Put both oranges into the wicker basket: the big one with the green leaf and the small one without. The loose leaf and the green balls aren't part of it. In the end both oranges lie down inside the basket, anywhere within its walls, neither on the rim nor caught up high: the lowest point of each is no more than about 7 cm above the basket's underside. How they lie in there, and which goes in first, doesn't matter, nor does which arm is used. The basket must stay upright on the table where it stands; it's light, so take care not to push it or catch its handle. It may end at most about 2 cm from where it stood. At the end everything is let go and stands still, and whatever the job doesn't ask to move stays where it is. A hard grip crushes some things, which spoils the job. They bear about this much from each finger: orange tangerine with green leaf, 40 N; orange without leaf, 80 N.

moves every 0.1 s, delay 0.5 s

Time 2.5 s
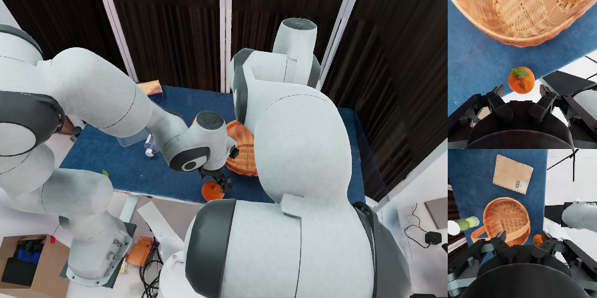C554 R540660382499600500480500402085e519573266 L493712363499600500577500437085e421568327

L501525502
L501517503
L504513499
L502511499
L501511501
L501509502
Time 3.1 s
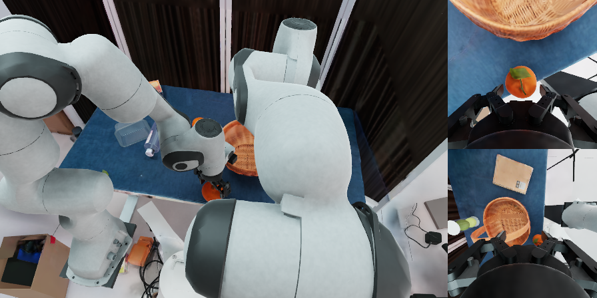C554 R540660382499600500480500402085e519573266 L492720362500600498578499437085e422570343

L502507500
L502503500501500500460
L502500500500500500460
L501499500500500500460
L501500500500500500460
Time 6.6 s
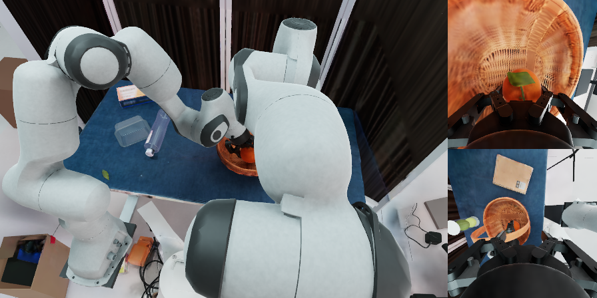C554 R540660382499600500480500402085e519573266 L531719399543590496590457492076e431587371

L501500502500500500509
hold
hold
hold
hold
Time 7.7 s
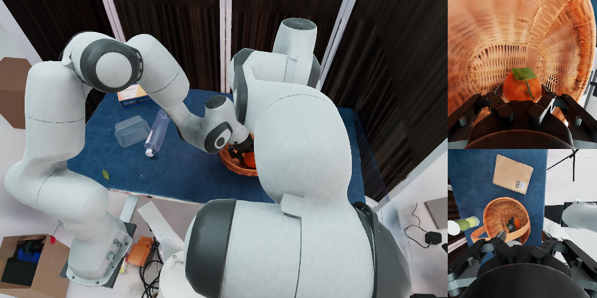C554 R540660382499600500480500402085e519573266 L533724398544590496589456493085e434590373

L459463525497492509500
L453464521497491510500
L449476520497491511500
L449484521498491510500
L453500524499492510500
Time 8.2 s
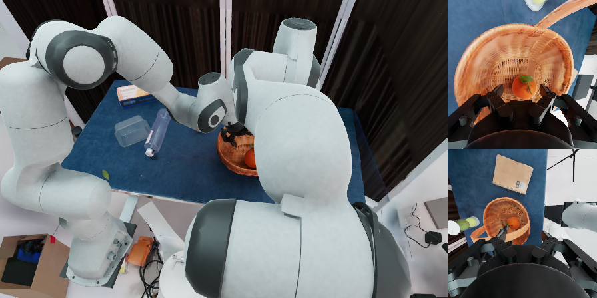C554 R540660382499600500480500402085e519573266 L524708408539592497592461499085e425580364

L456509528499492509500
L463521532499492509500
L469526537499492509500
L477529534500493508500
L483528530500494507500
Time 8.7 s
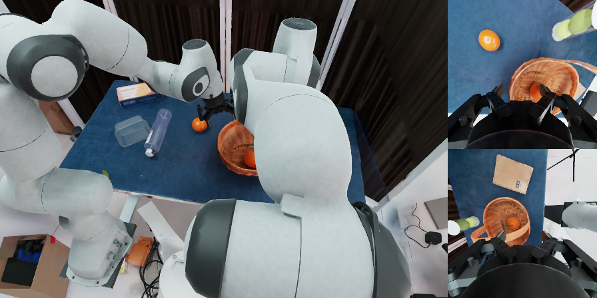C554 R540660382499600500480500402085e519573266 L499694421522598498596479516085e418572351

L488524523501495505500
L489523521500496505500
L491520516500497503500
L491518514500498503500
L495510507
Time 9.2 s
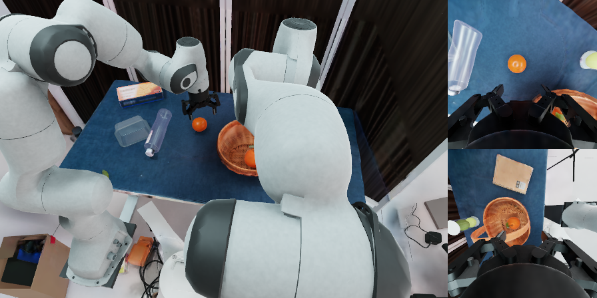C554 R540660382499600500480500402085e519573266 L482706438507600499595494530085e416577363

L500503502
L502498499e505498496
L501498499
hold
hold
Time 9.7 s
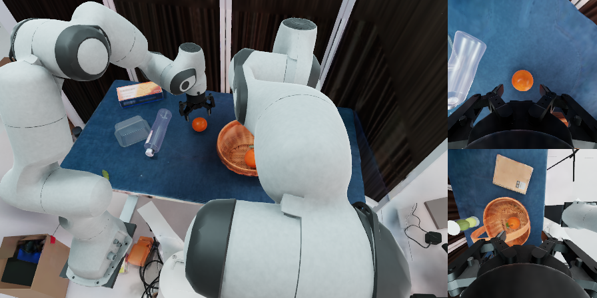C554 R540660382499600500480500402085e519573266 L476717446500600499593500535085e418583372

hold
hold
hold
hold
hold
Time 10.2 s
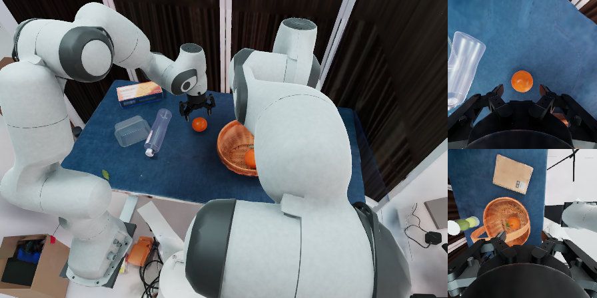C554 R540660382499600500480500402085e519573266 L476717447500600499594500535085e419583372

hold
L502512500
L504524499
L503531500
L501528502
L500518504
L501515502
L502506502501500500460
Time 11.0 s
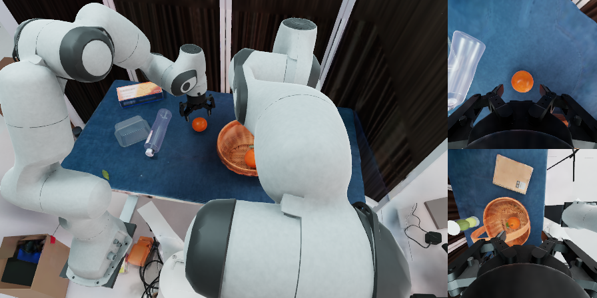C554 R540660382499600500480500402085e519573266 L476719446500600499594500535085e420584373

L500498502501500500460
L499495502500500500460
L499498499500500501460
L500501499500500500460
L500502499500500500460
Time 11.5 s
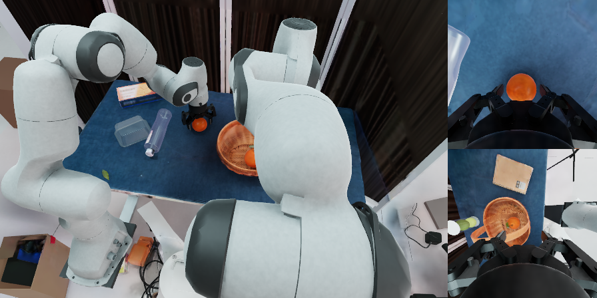C554 R540660382499600500480500402085e519573266 L477730446500600499594500535083e422590379

L500502499500500500460
L500502499500500500460
L500502499500500500460
L500502500
L500502500
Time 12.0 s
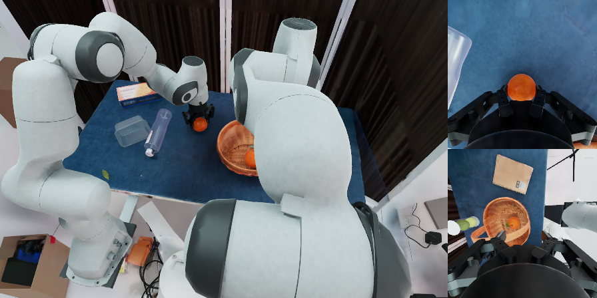C554 R540660382499600500480500402085e519573266 L477729447500600500594500535055e422589378

L500502500
L500502500
L500502500
L500502500
L501495498499499500490
L501488496
L504476489499498498490
L505466486499498497490
L507461480499497497490
L509461478499496496490
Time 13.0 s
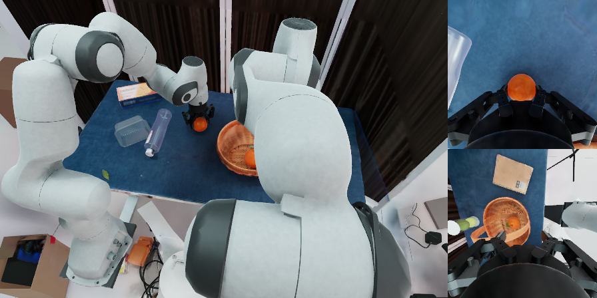C554 R540660382499600500480500402085e519573266 L477729447500600500593500536055e422589377

L517458472499494495490
L521456468499494494490
L529459466499494493490
L533466466499493493490
L536480470498493494490
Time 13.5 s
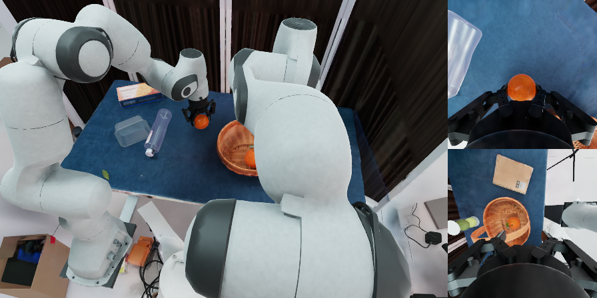C554 R540660382499600500480500402085e519573266 L480716440504600499592496540055e419581369

L539488474498494494490
L541502480498494494490
L542511485499494494490
L540522492499495494490
L537527496499495494490
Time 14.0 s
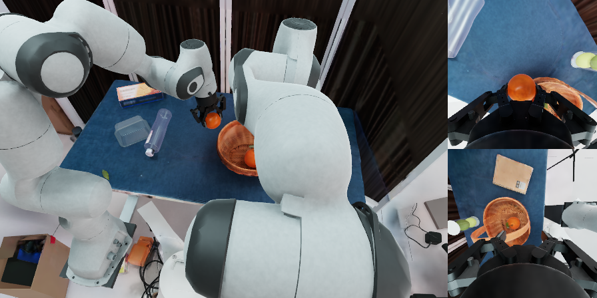C554 R540660382499600500480500402085e519573266 L494698423515599498585487550055e419572353

L527529501499496496490
L522528504499497497490
L516524506499497497490
L512521508500498497490e515515513
L506519507500498498490e513512509
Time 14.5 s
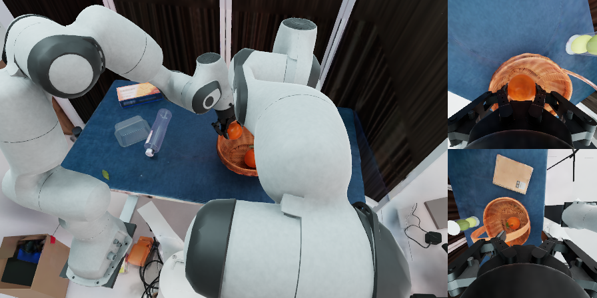C554 R540660382499600500480500402085e519573266 L514703414526597497578481560055e424576357

L505516506
L504514505
L502513506500499499490
L504511503
L505509502
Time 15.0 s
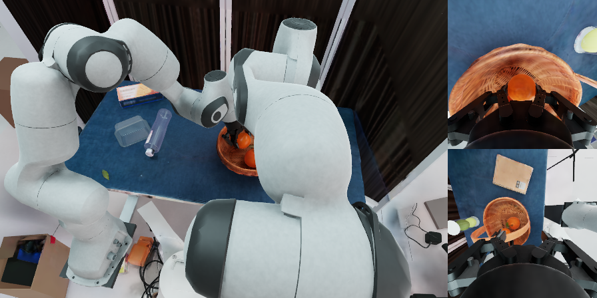C554 R540660382499600500480500402085e519573266 L522718415531595497573478564055e431585369

L504504502501500500525
L503501503501501500525
L502501502500500500525
L501500503500500500519
L500498502500500500510
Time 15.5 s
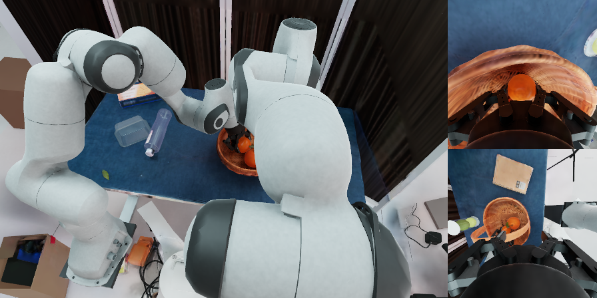C554 R540660382499600500480500402085e519573266 L524726416533594497572478566055e435590373

L501497502
L500498501
hold
hold
hold
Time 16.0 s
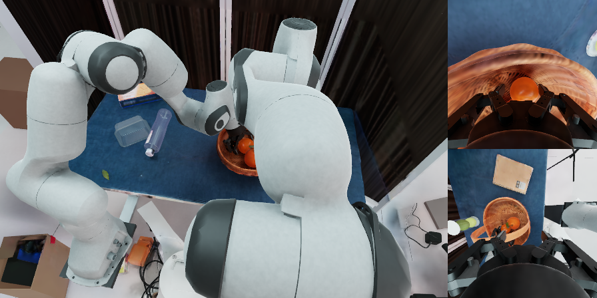C554 R540660382499600500480500402085e519573266 L524728416532595497572478566080e436591374

L497485500
L493470500
L487456498
L485455496
L484455494
L482453493
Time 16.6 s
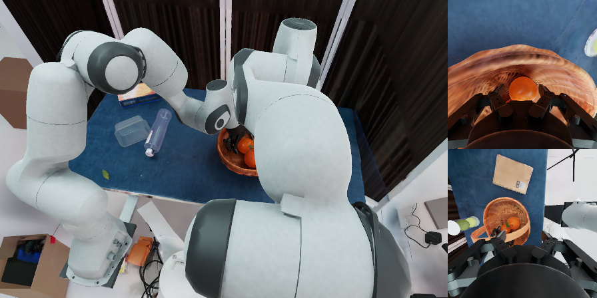C554 R540660382499600500480500402085e519573266 L524727416532595497572477566080e435590372

L481455492
L481461491
L490481494
L497496497
L502504500
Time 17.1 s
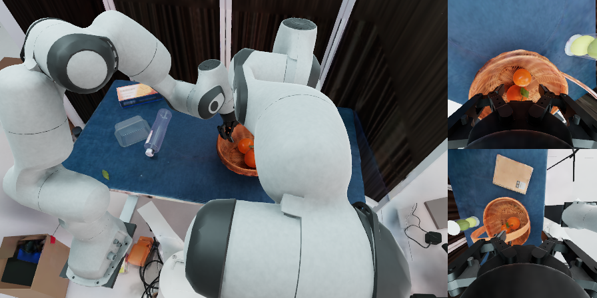C554 R540660382499600500480500402085e519573266 L518705416532595497572477566080e426578361

L502502501
L501499501
hold
hold
hold
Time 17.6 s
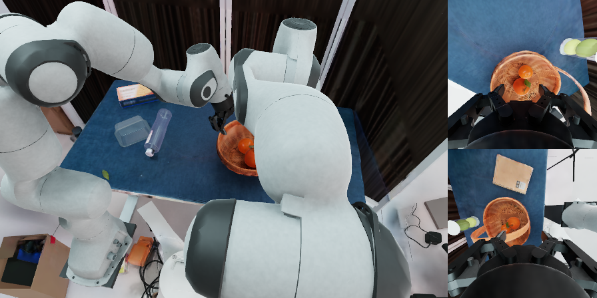C554 R540660382499600500480500402085e519573266 L512692413532595496572478566080e420571348

hold
hold
hold
hold
hold
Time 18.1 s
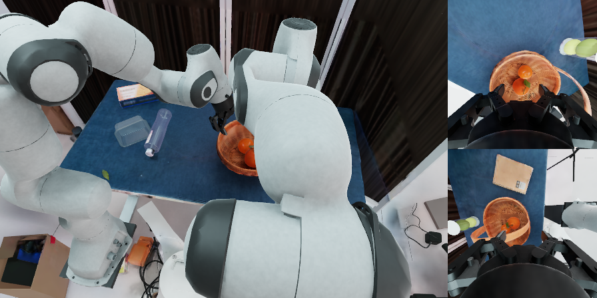C554 R540660382499600500480500402085e519573266 L512692413532595497572478566080e420571349

hold
hold
hold
hold
hold
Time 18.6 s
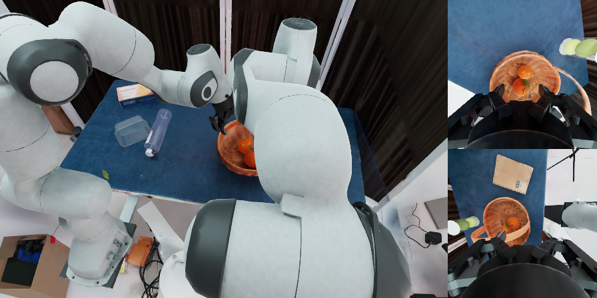C554 R540660382499600500480500402085e519573266 L512692413533595497572477566080e420571349

done
